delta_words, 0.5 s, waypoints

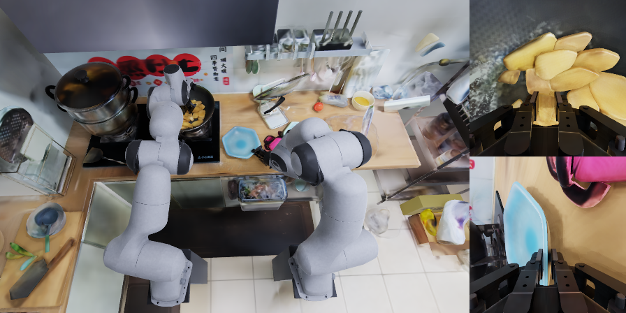R 88 1154 631, -59 54 60, 39 84 -38, 10. L -284 1089 869, 2 100 9, 92 2 -40, 20. Camera 1531, -2 88 47, 100 2 0

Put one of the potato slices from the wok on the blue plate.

R right 2 down 2 away 10 tipaway 1 cw 1 tipright 1 close 10 L right 0 close 20
